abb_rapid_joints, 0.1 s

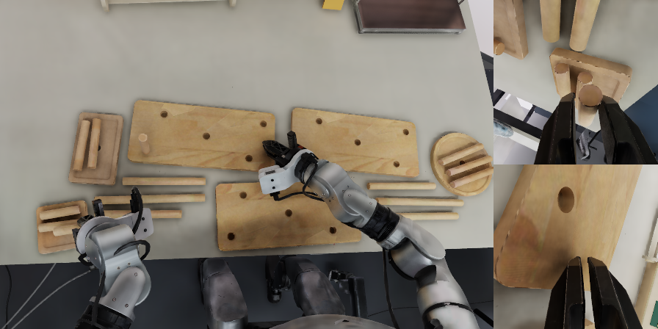R joints -56 -20 58 16 -30 18 30, 379 47 25, 58 52 -62, 54 32 78, 4. L joints 24 86 10 -27 29 46 -66, 198 385 59, 23 49 -84, -91 -20 -37, 14. Camera 146 204 704, 26 -15 -95, 0 -99 16
T_ROB_R: MoveAbsJ [-56.4,-20.0,58.4,15.6,-30.3,17.7,30.3], vmax, fine, tool0;
T_ROB_R: g_MoveTo 3.8;
T_ROB_L: MoveAbsJ [23.7,85.5,9.7,-26.7,28.7,46.4,-65.6], vmax, fine, tool0;
T_ROB_L: g_MoveTo 14.5;

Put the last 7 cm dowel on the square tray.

T_ROB_R: MoveAbsJ [-56.4,-20.2,58.4,15.9,-30.0,17.0,30.5], vmax, fine, tool0;
T_ROB_R: g_MoveTo 4.0;
T_ROB_L: MoveAbsJ [28.5,85.4,9.9,-26.3,32.3,48.2,-63.8], vmax, fine, tool0;
T_ROB_L: g_MoveTo 0.0;
